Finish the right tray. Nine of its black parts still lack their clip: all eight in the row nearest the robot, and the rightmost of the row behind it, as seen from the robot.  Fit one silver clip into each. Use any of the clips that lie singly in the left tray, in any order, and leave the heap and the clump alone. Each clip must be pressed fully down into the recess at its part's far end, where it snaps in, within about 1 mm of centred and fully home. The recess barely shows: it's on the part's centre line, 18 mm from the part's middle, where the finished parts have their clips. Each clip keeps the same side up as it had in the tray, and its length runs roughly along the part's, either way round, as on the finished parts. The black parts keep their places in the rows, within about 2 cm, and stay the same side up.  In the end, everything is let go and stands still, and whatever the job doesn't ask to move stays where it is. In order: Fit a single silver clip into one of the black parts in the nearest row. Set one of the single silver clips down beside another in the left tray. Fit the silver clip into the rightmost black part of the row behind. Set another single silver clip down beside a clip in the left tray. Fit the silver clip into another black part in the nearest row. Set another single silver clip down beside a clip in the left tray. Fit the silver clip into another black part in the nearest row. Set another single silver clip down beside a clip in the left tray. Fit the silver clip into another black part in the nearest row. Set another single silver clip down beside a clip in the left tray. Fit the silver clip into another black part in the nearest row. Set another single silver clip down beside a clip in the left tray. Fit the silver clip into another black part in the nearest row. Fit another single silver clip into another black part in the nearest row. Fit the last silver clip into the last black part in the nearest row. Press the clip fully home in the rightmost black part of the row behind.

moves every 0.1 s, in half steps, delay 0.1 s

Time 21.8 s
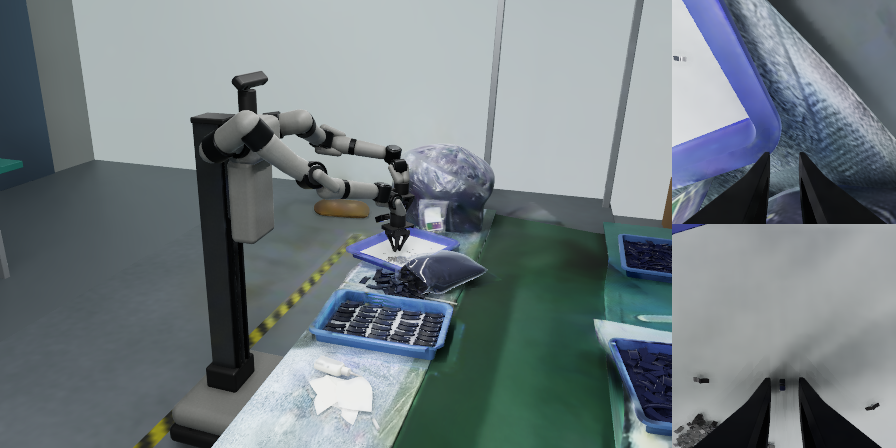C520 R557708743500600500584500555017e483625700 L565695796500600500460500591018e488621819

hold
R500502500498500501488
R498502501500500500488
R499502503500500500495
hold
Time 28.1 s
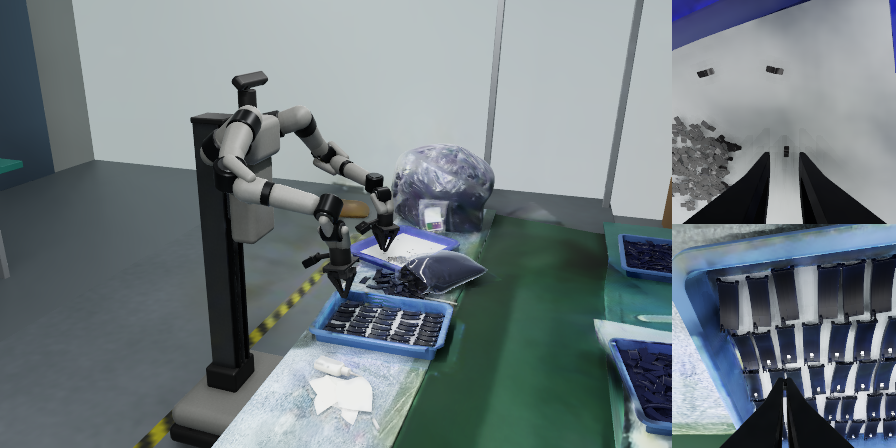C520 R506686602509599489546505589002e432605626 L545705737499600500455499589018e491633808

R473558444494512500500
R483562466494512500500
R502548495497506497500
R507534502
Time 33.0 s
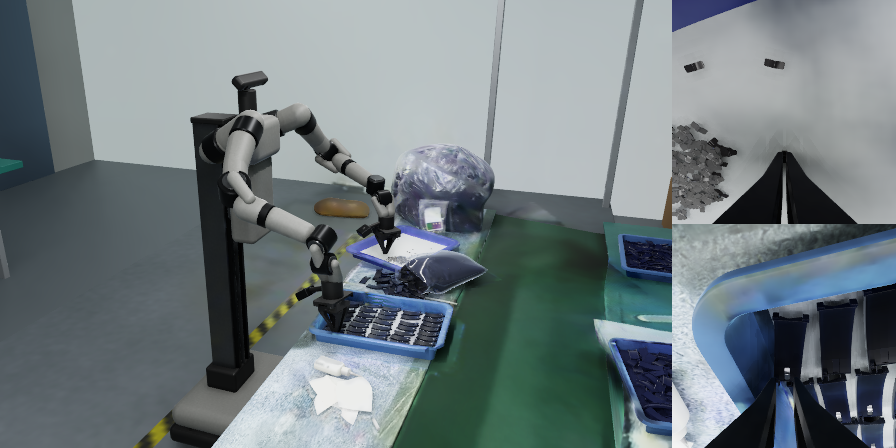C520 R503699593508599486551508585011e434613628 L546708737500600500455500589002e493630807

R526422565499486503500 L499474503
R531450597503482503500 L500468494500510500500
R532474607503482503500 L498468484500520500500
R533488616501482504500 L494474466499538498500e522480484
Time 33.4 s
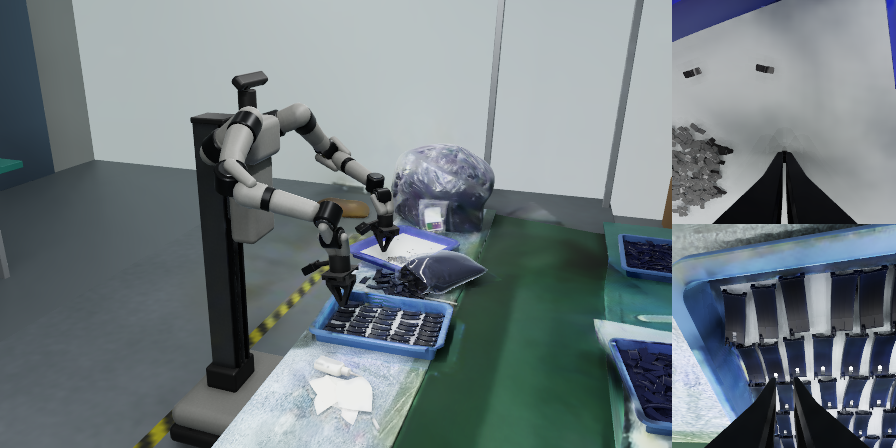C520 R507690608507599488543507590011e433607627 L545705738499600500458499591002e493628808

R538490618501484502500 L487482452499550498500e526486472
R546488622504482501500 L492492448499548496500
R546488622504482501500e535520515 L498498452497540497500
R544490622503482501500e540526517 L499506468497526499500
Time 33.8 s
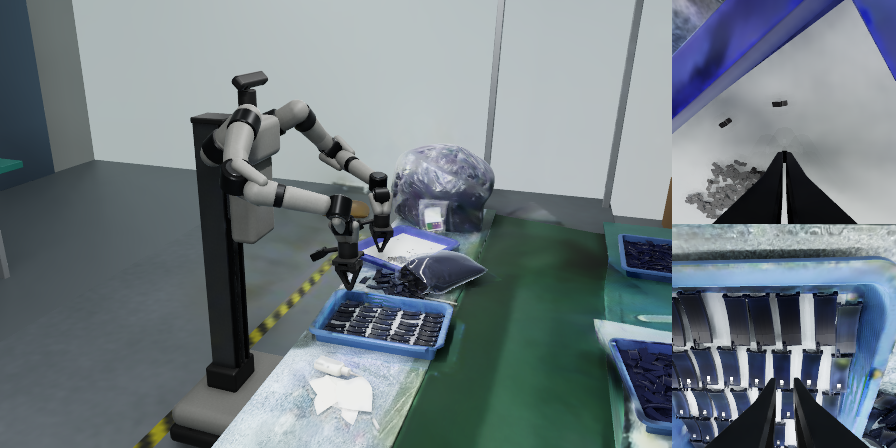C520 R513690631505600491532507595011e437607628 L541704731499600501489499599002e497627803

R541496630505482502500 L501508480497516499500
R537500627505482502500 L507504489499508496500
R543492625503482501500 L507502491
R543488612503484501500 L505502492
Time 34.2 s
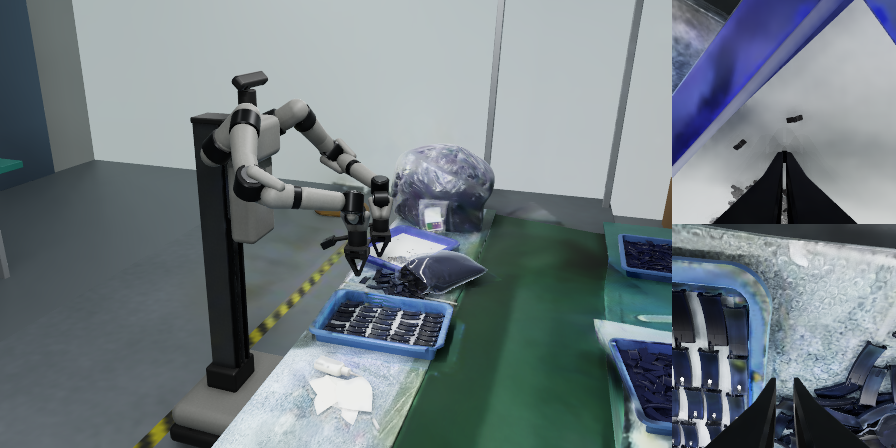C520 R521690659503600495518504598011e447613634 L540707728499600501499499600002e498629800

R537490602503488501500 L504502494
R528492577500492500500 L504498494
R523494564 L504496494
R514494533 L504496494
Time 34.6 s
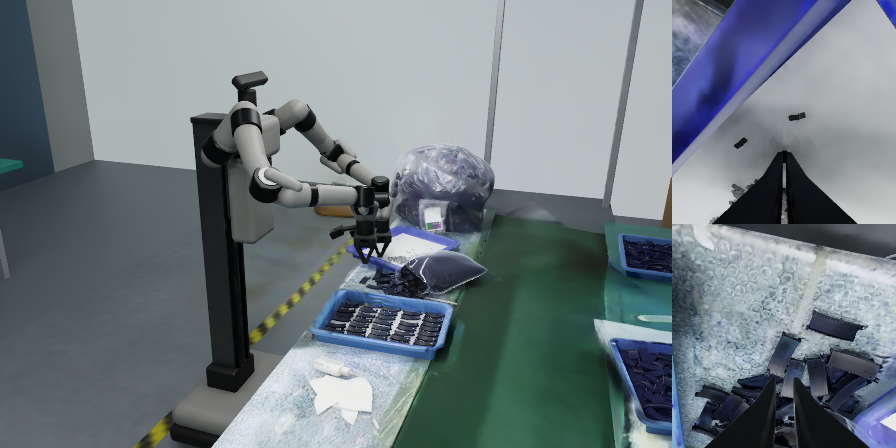C520 R526689677502600497511503599011e455615639 L541707728500600501499499600002e498629800

R506494511 L504496494
R502496495 L503496497
R502496495 L503498497
R502496495
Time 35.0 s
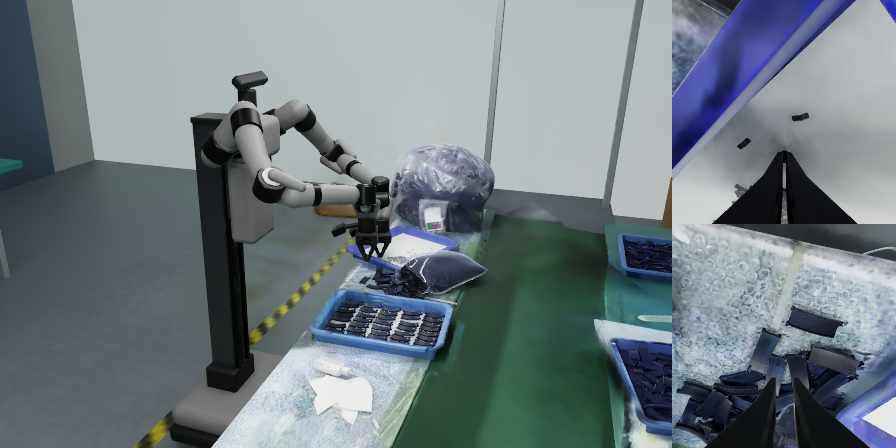C520 R527689679502600497511502599011e457615640 L541707727500600501499499600002e498629800

R501496497
hold
hold
hold
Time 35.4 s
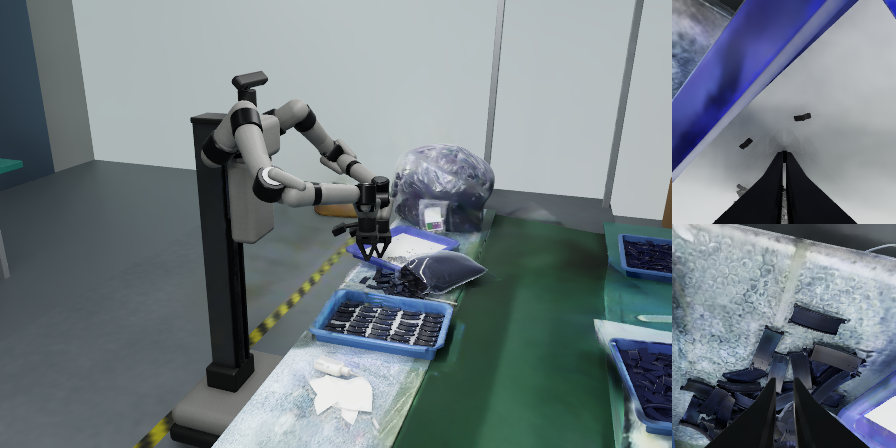C520 R527689678503600497511503599011e457615640 L541707727500600501499499600002e498629800

hold
R500500500500500500508 L500500500500500500510
R500500500500500500508 L500498500500500500510
L505480509500494500507
L510462516500486500500
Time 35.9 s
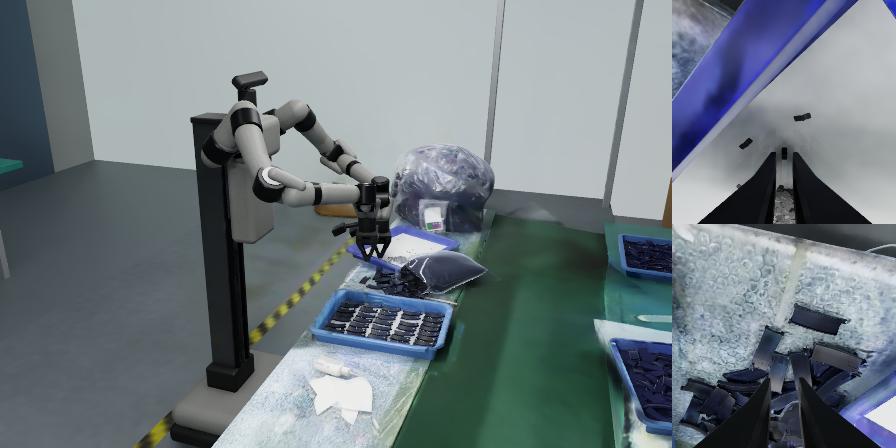C520 R527689678503600497511503599017e457615641 L540707727499600500499500600011e498628801

R507500519502498499500 L533454543500472500500
R512500540 L554456568502464499500
R519500570503496501500 L571470597504460499500
R522500590503494501500 L574480609504458501500
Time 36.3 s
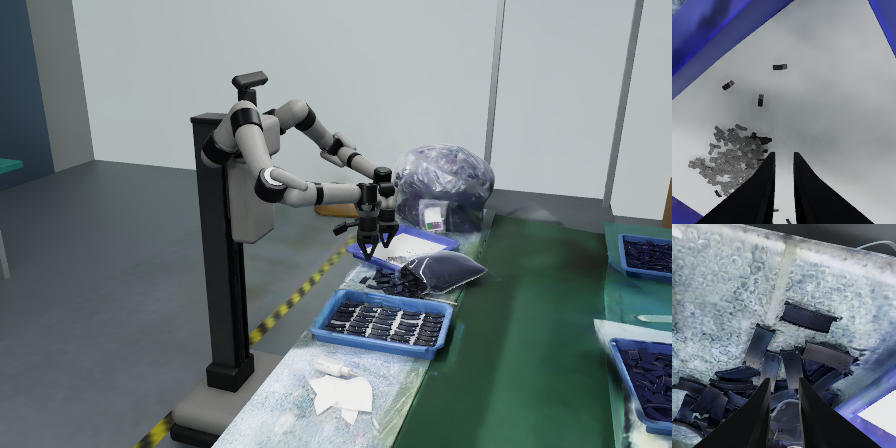C520 R528689682502600497511503599017e459616643 L547699735499600498480501598011e497623805

R531498610503492501500 L578486616504456501500
R535496626503492501500 L578486610502458499500
R538498635504492501500 L571488596500464500500
R537502638504492501500 L563488586500470500500
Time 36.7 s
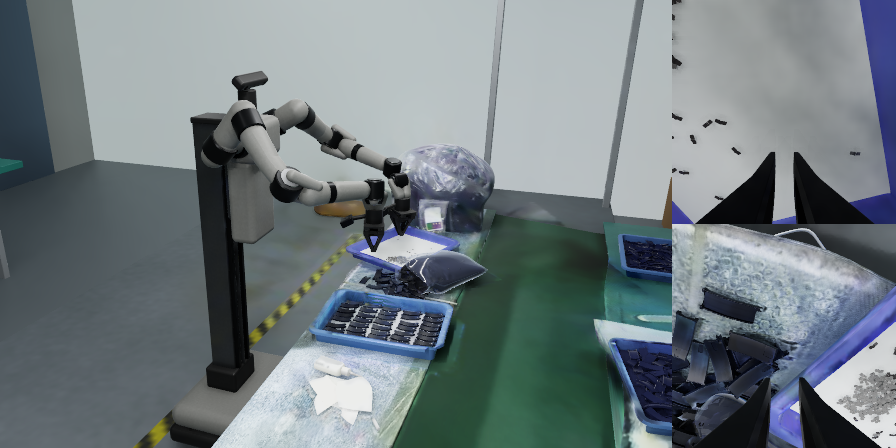C520 R535689706501600498506502600017e470619656 L565696760499600500450499587011e497618810

R530526617503492501500e550508592 L549488565500480500500
R521546605504492501500e540512592 L540488551499488498500
R513556570504494501500 L522492520
R506556547504494501500 L507496502
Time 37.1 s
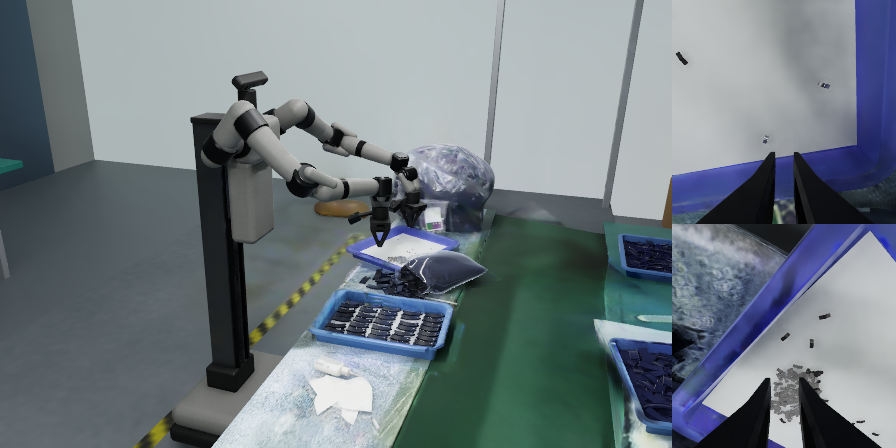C520 R541697724501600497503503600017e478621672 L573695772499600501441498580011e497617810

R499546528505494502500 L500498494
R496536518505496502500 L501496496
R499514515 L501498496
R497504514 L501496496
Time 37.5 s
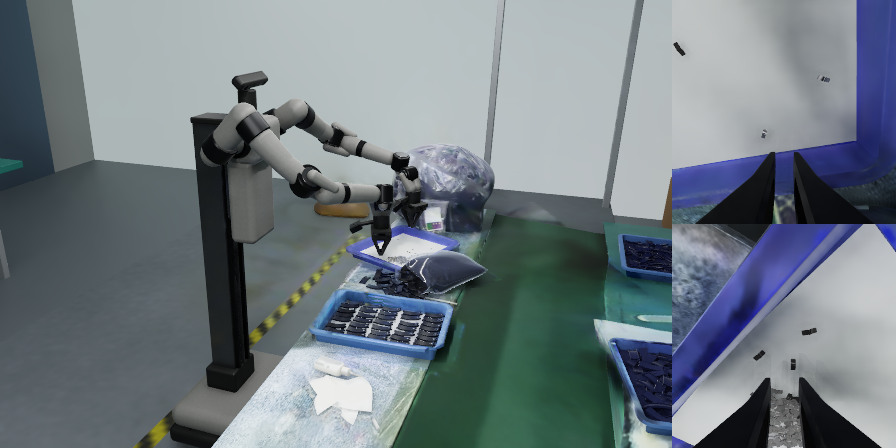C520 R541704726500600497501503600017e480624678 L573695772499600501441499581011e497617810

R498500511 L501496497
R497500510
R497500510
R497502510
R498500507
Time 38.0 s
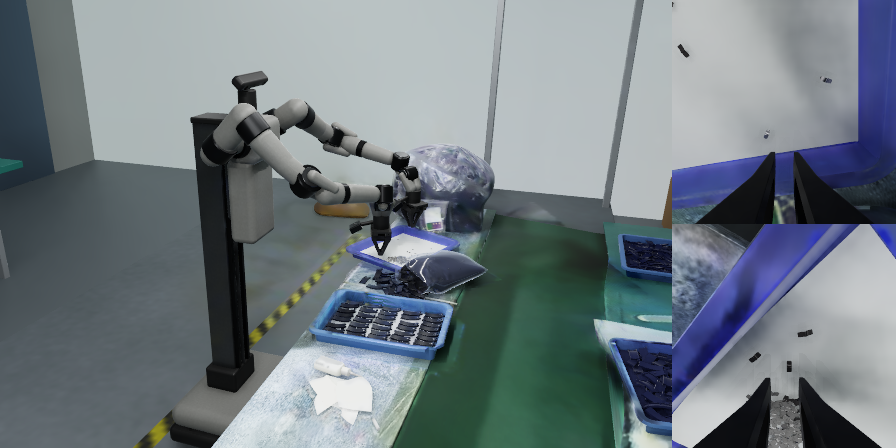C520 R541704726500600498500502600017e480624678 L573695771500600501441499581011e497617810

hold
hold
hold
R495508498
R492512496
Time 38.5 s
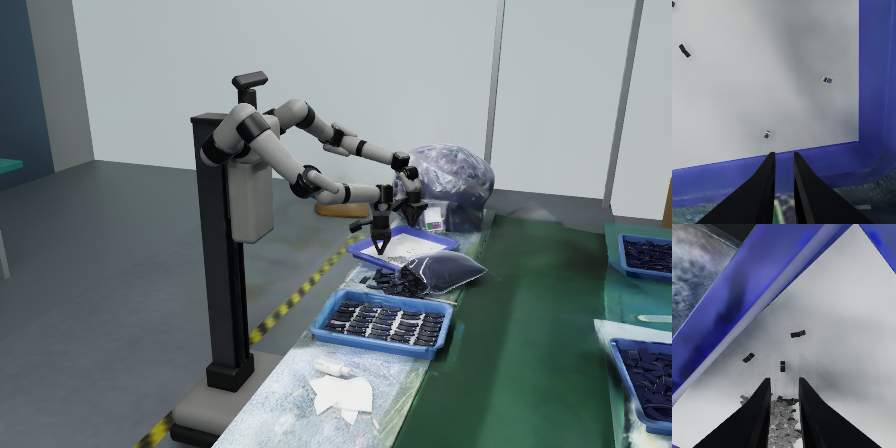C520 R541704727500600499500501600017e480624678 L573695771500600501441499581011e497617810

R494510496
R497510497
R500508500
R500510500
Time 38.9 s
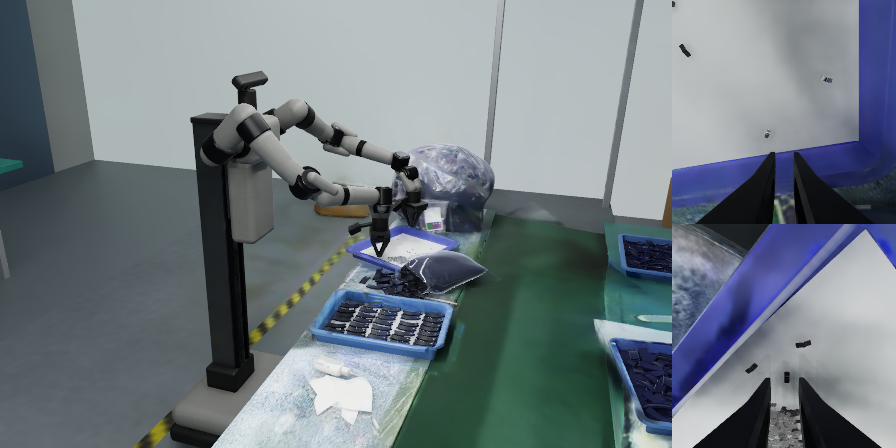C520 R540706727500600499500501600017e479625678 L573695771500600501441499581011e497617810

R501508502
R499508503
R499506503
R501506502
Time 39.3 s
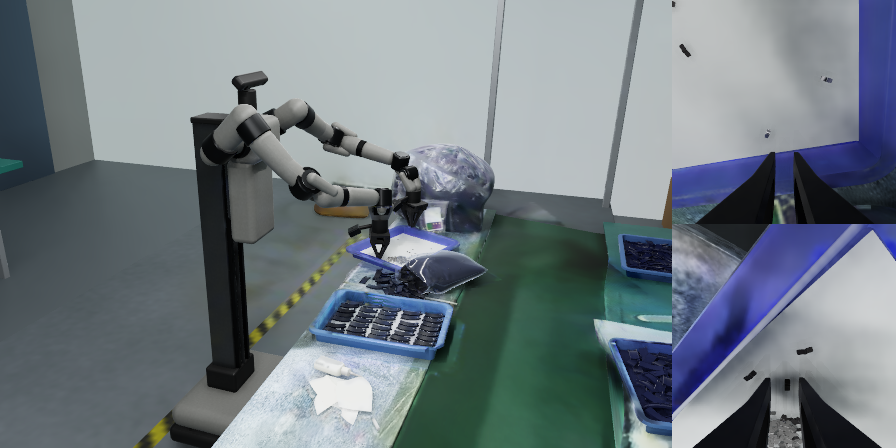C520 R540708726500600499500501600017e479626679 L573695771500600501441499581011e497617810

R501506502
R501504502
R499506503
R498506501
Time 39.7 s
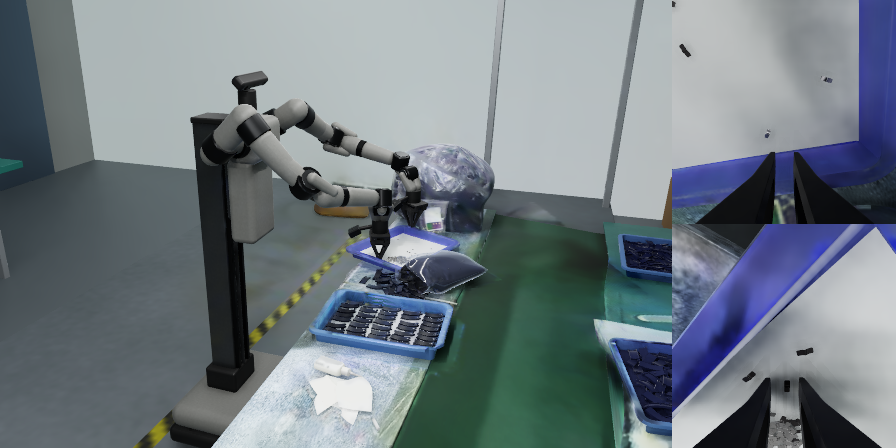C520 R540708727500600499499501600017e479626679 L573695771500600501441499581011e497617810

R498506501
R498506501
R498506501
R498506501
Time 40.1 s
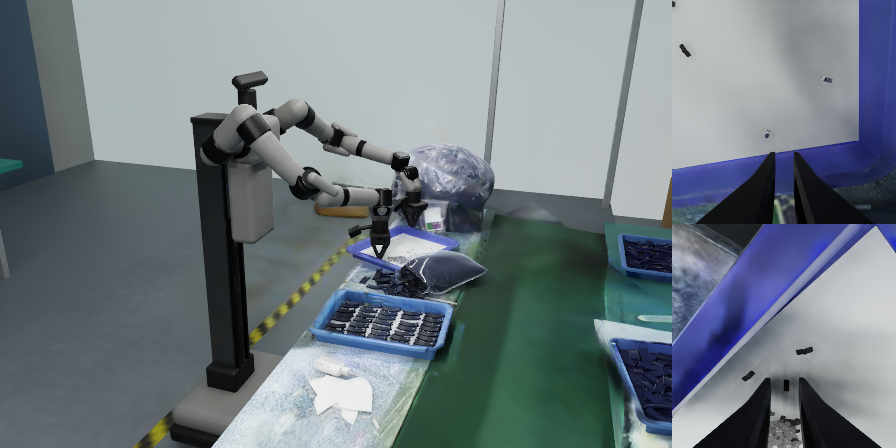C520 R540708727500600499499501600017e479626679 L573695771500600501441499581011e497617810

R498504501
R497504499
R497504499
R498504501
R498504501
R498504501
R498504501
R498504501
R498504501
R498504501
R498504501500502500488
R498504501500502500488
R497504499500502500495
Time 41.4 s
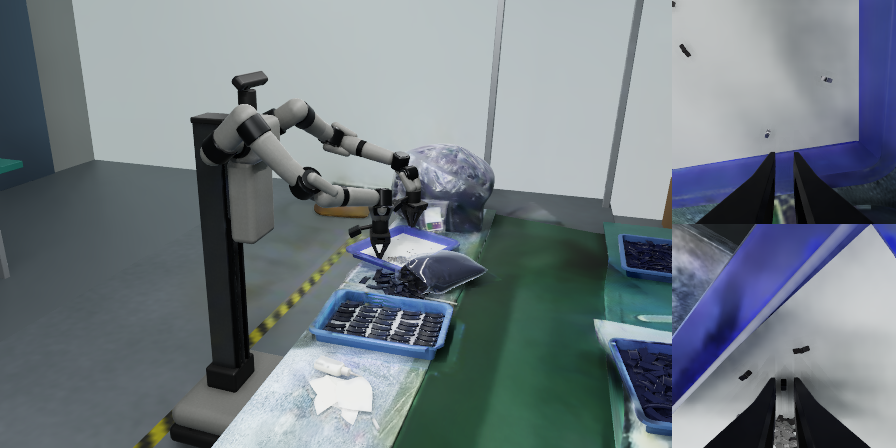C520 R540708727501600499500501600006e479626679 L573695771500600501441499581011e497617810

R497504499
R496504499
R496504499
R497490499
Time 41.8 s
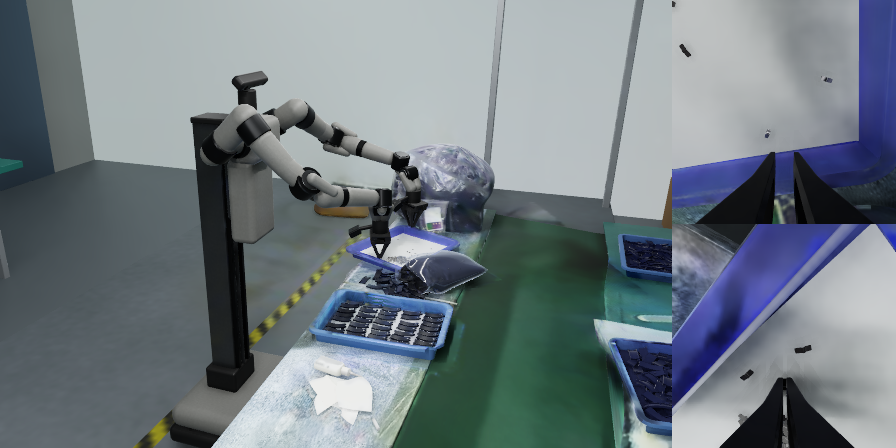C520 R540708727501600500500500600002e479626679 L573695771500600501441499581011e497617810

R497474499
R499478496
R508486493
R508492493
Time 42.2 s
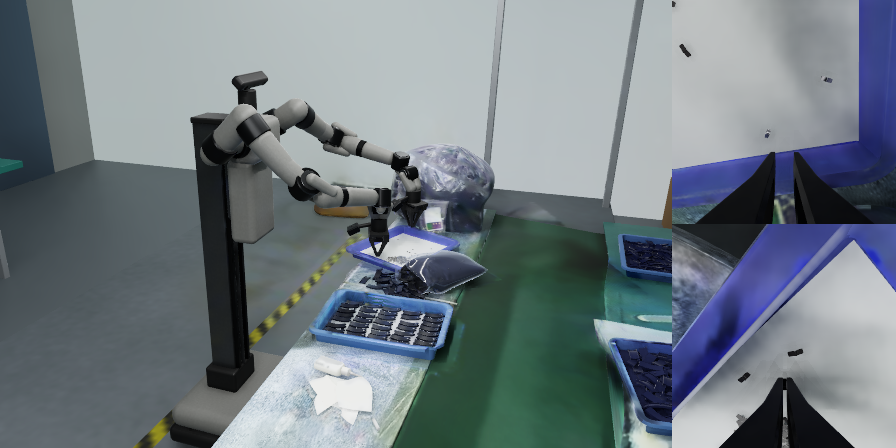C520 R539707728499600501501499600002e479626677 L573695771500600501441499581011e497617810

R506492494
R506492494
R506492494
R505494496
R502496499
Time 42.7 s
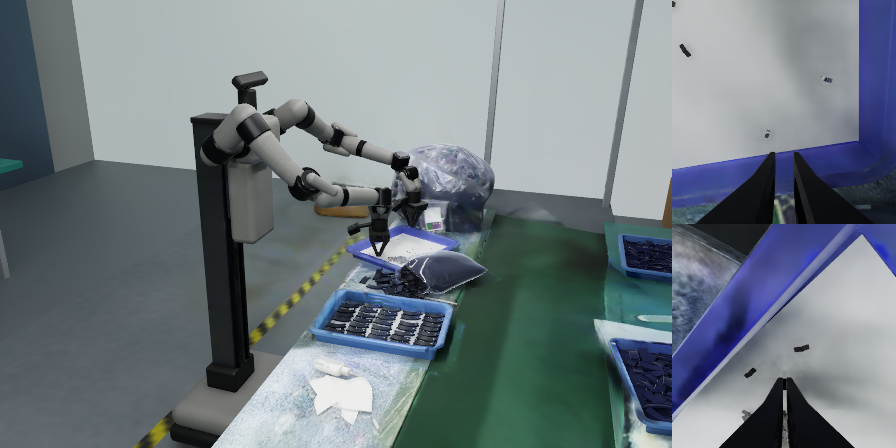C520 R540706727500600500501500600002e479626677 L573695771500600501441499581011e497617810

R500498500
hold
hold
hold
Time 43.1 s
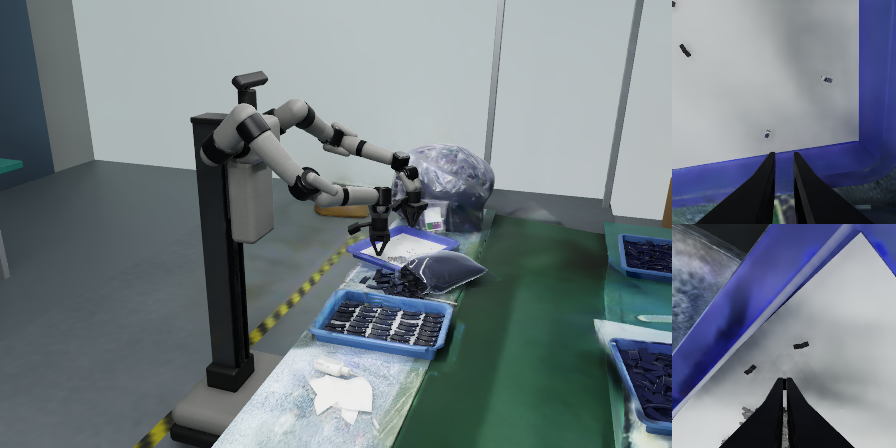C520 R540706727500600500501500600002e479625676 L573695771500600501441499581011e497617810

R499478498
R501456496497502499500
R501436474498506494500
R496430455498506494500
R489448404494508496500
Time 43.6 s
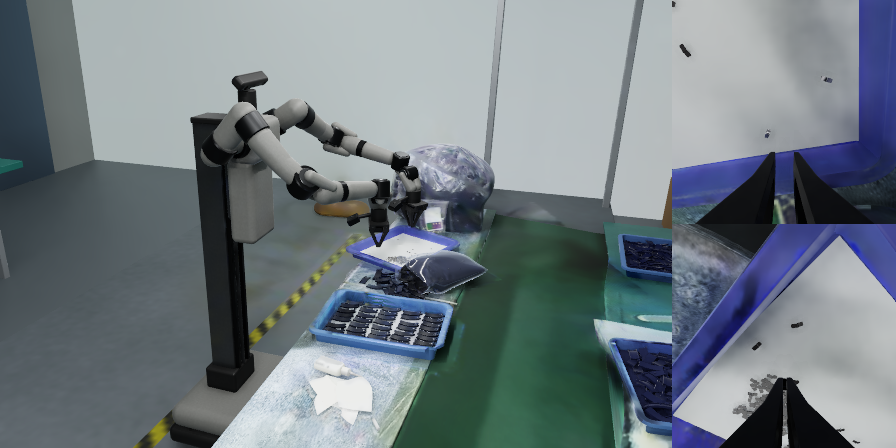C520 R539695726502600500502500600002e477623670 L573695771500600501441499581011e497617810

R484464374494510494500
R478488357494512496500
R478502357496510495500
R478504363498510494500
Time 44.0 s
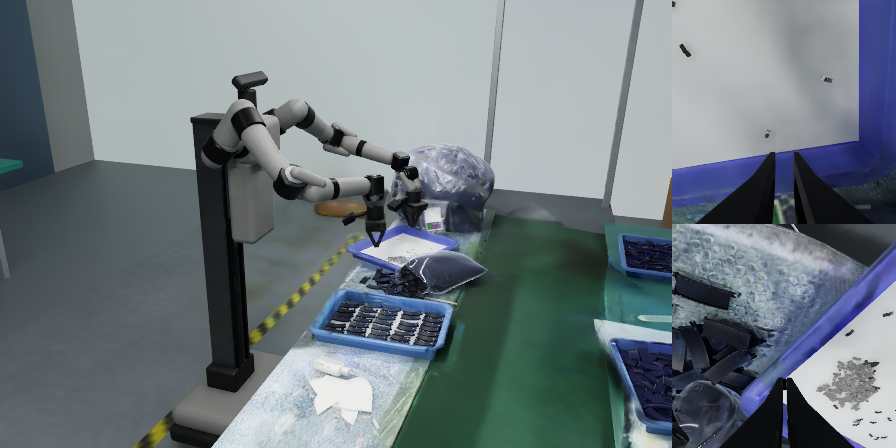C520 R535689702506600496509504600002e469617653 L573695771500600501441499581011e497617810

R479500365498508494500
R478502368498508494500
R475504367498508494500
R474504369499508496500
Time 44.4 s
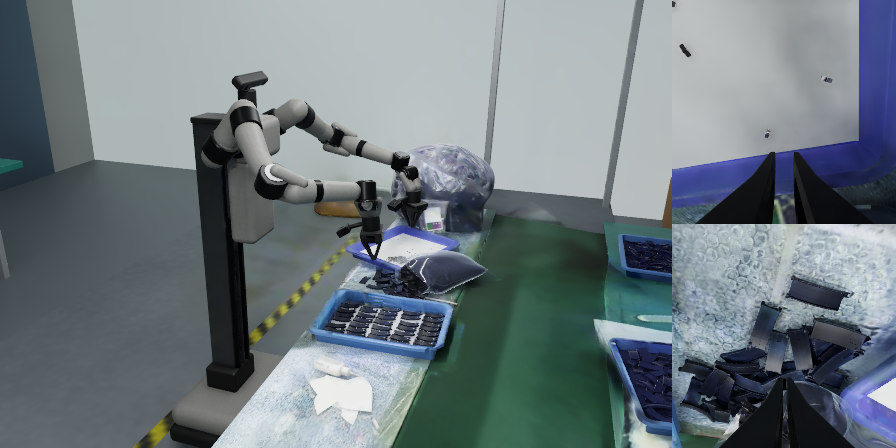C520 R531688672511599493516505599002e456612639 L573695771500600501441499581011e497617810

R471508368497508499500
R472508370499508496500e449504470
R471508372499508496500e450510473
R464514372499508498500 L500504481
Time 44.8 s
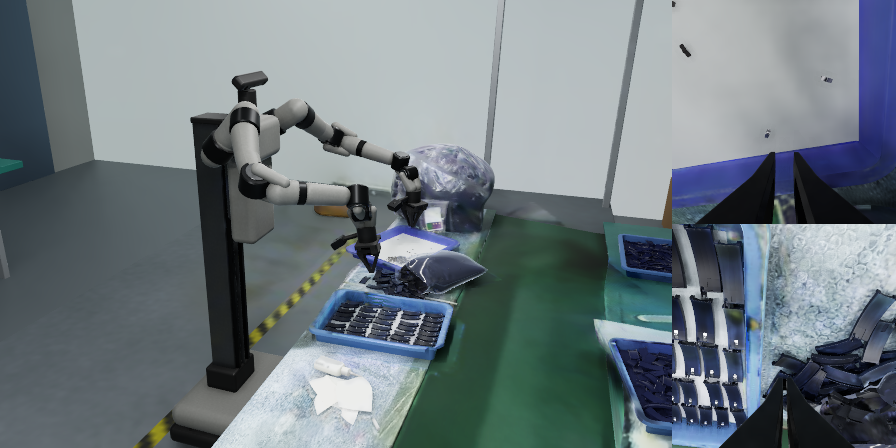C520 R528687644515598490522507597002e446611632 L573695771500600501441499581011e498617809

R464514377499506498500 L500508464
R468510371499508498500 L502512440
R465510368499510498500 L499514428
R467514374499510498500 L497516422
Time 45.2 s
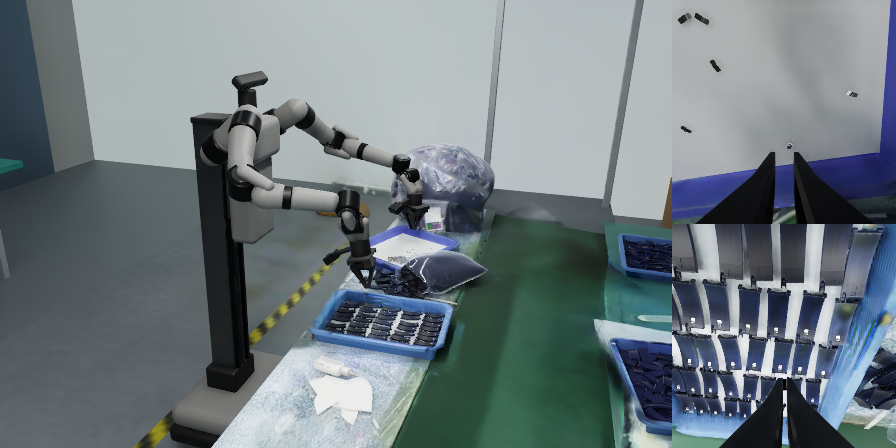C520 R524687622518598488526507596002e440611629 L574696763500600500441500581011e499619806

R466518376499508498500 L498516424
R469532390499508498500 L499518428
R473542408501508497500 L498520429
R487558447503506497500 L498524435
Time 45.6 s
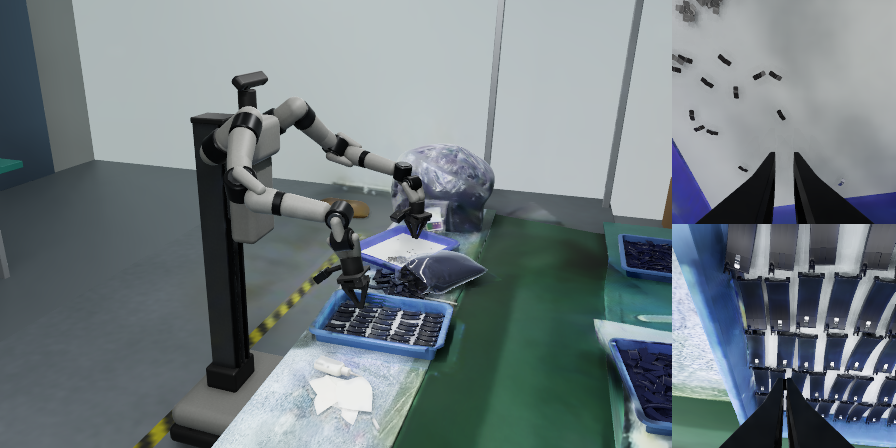C520 R518689595521596484532509594002e439613629 L574699748500600500441501581011e502624798

R494566472503506497500 L499528443e515508454
R501556496 L498528465e511502466
R498546505e523498511 L501522478
R500524506e515488507 L504510492
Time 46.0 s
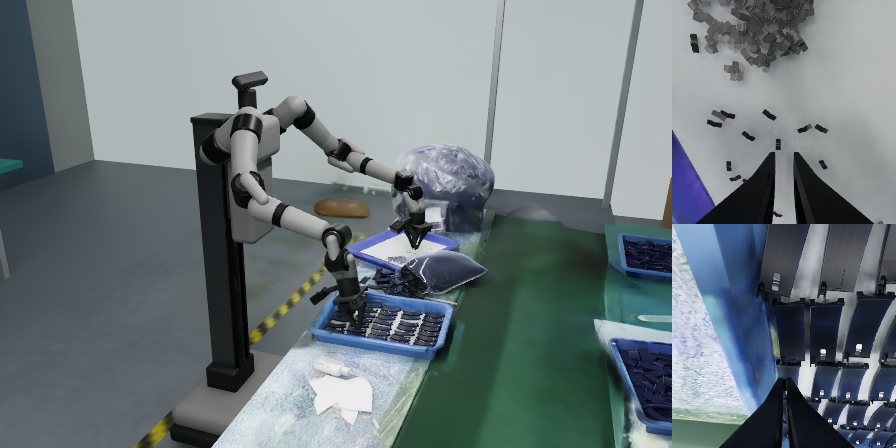C520 R516701588521596483535509593002e444616632 L573705738499600500442499581011e504627791

R504502505 L502504499
R511490502
R508496504
R505500507
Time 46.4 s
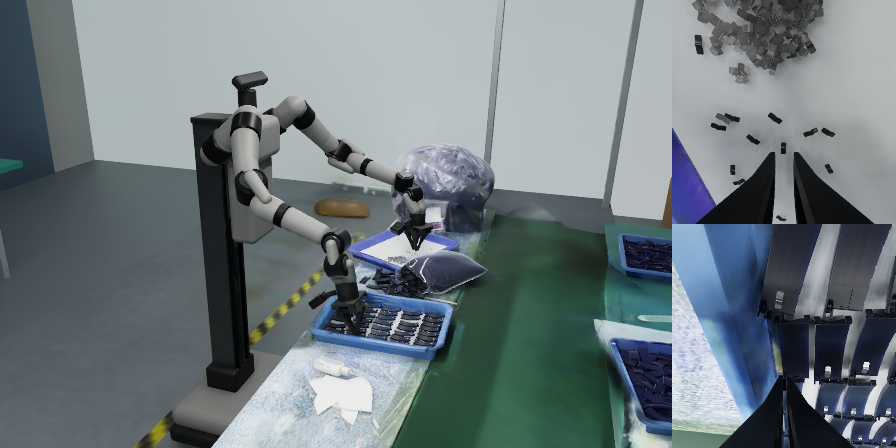C520 R516702588521596483536509593002e445615632 L573705738499600500442499581011e504627790

R504500505
R501502504
R501502504
hold
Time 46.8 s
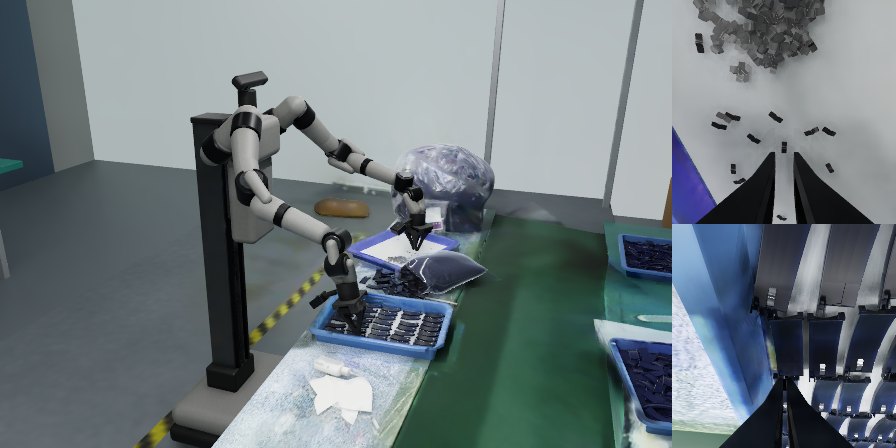C520 R516702589521596484536508593002e445615632 L573705738499600500442500581011e504627790

hold
R501504502 L500506500
R503506503 L500510500
R506508504 L498510501
R502510499e515488507 L497508497
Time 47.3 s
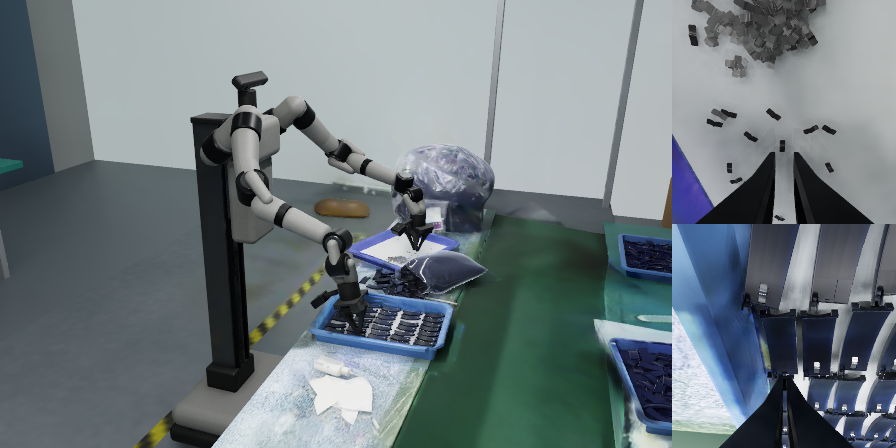C520 R517702590522596484535507593002e446615633 L574706739500600501441500581011e504627790

R501510497e518484508 L497508497
R503502497 L497506497
R510498498 L497506497
R504504499 L497508497
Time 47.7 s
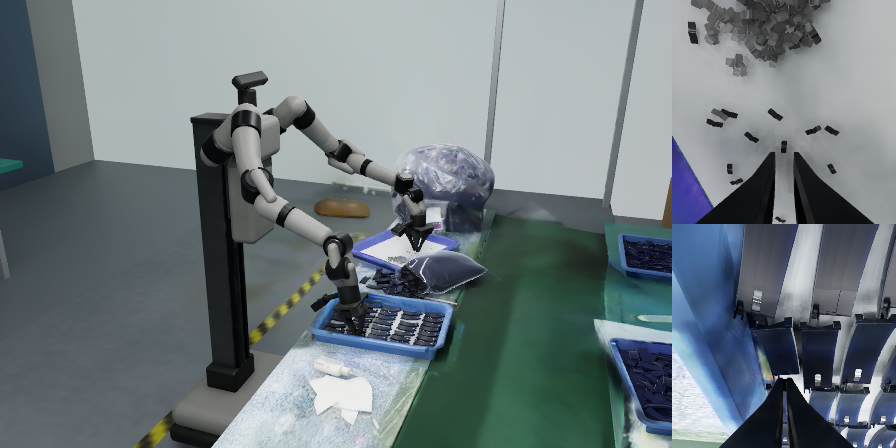C520 R518704590522596485535507593002e449614634 L574706739500600501441500581011e504627790

R499508498 L496508495
R501508496e519488510 L496506495
R501508496e524486513 L496506495
R504502499 L495508498
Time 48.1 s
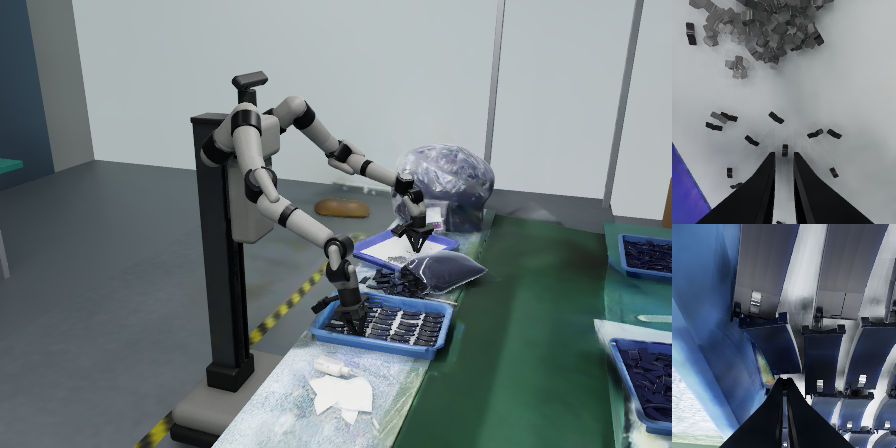C520 R517707589521596484536507593002e451614635 L574707739500600501441500581011e504628789

R509498501 L495508498
R506502500 L495506498
R499504496 L497504497
R499504496 L497504497
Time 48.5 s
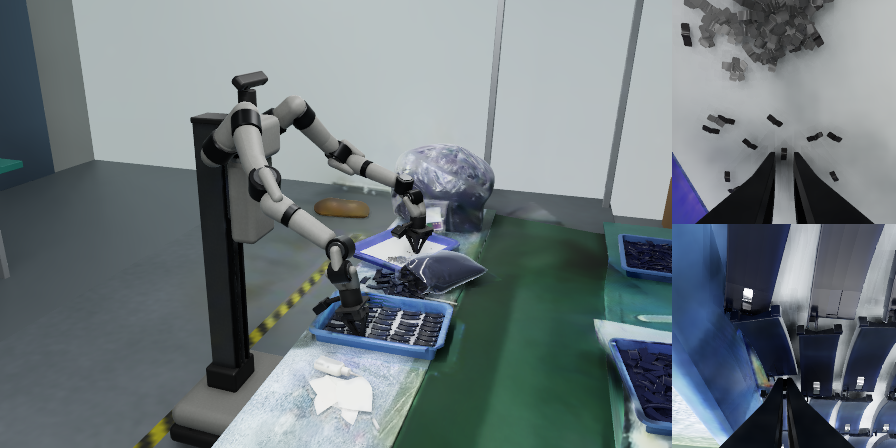C520 R518707590522596484535507593002e454614637 L574708739500600501441500581011e504628789

Re508492505 L497502497
Re506492504 L497502497
L497502497
R502494499 L497502497
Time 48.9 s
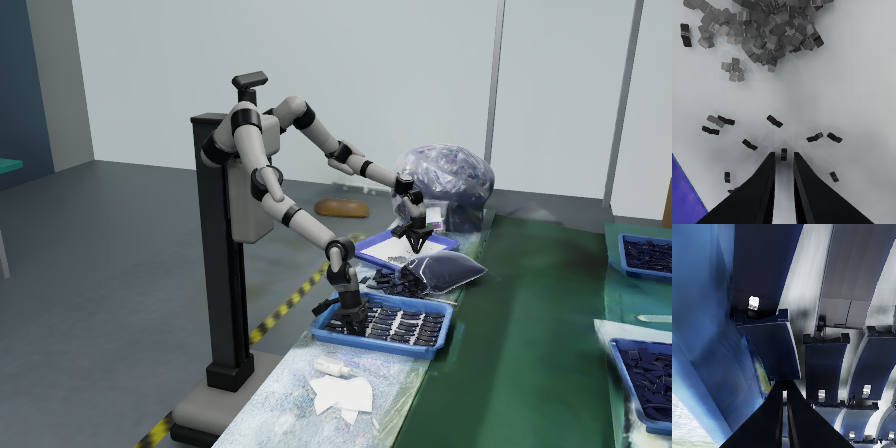C520 R518708589521596484535508593002e455614638 L574708739500600501441500581011e504628789

R499496498 L497502497
R499498496 L497502499
R494500496
R496502499 L497502499
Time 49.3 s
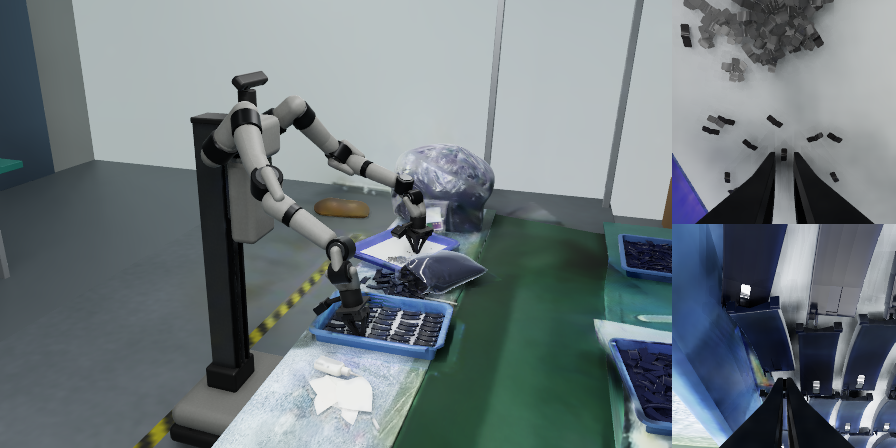C520 R519707590522596485535507593002e455614638 L574708739500600501441500581011e504628789

hold
hold
hold
hold
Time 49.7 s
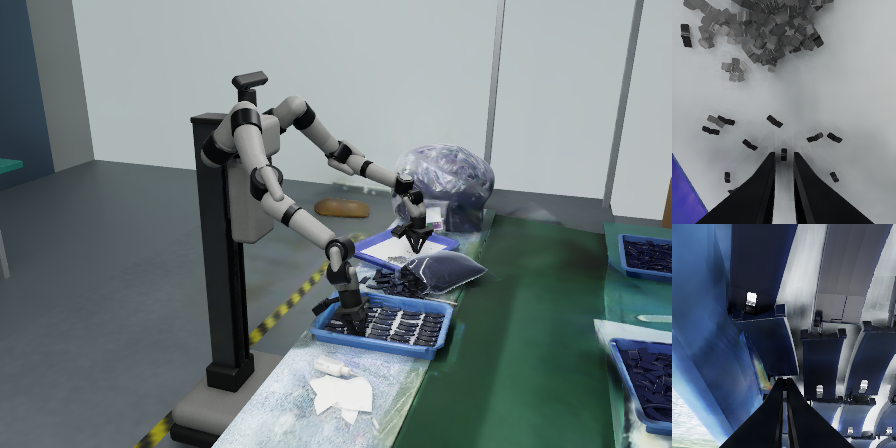C520 R518707589522596485536507593002e455614637 L574708739500600500441500581011e504628789

hold
R502498499500500500510 L499502498500500500494
R501498497500500500510 L499502498500500500494
R499482498500500500506
R501468497 L500502506
